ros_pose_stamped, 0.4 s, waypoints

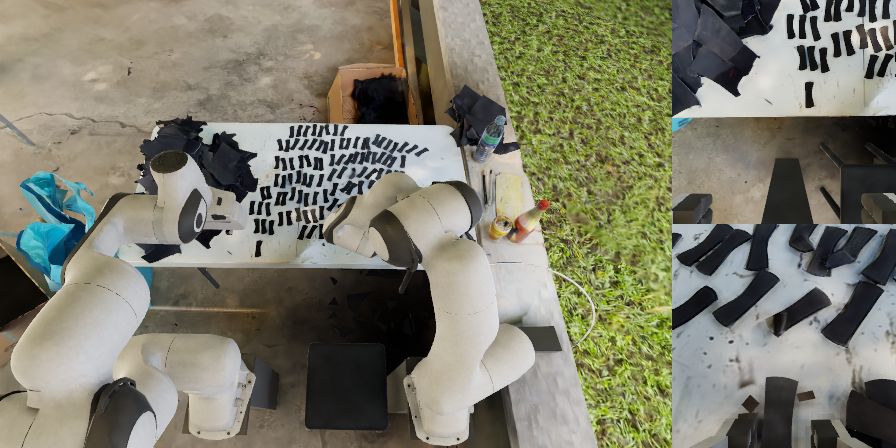R 513 -122 17, 35 5 -94, 2 -100 -5, 30. L 325 305 306, -2 1 -100, 0 -100 -1, 78. Camera -100 -32 1159, 47 2 -89, 2 -100 -1
right_pose: {position: {x: 0.5126, y: -0.1221, z: 0.0171}, orientation: {x: -0.984, y: -0.004, z: -0.177, w: 0.024}}
right_gripper: {position: 0.0301}
left_pose: {position: {x: 0.3248, y: 0.3055, z: 0.3056}, orientation: {x: -1.000, y: 0.000, z: 0.012, w: 0.007}}
left_gripper: {position: 0.0776}

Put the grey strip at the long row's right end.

right_pose: {position: {x: 0.5192, y: -0.1184, z: 0.0162}, orientation: {x: -0.982, y: 0.005, z: -0.188, w: 0.027}}
right_gripper: {position: 0.0315}
left_gripper: {position: 0.0777}
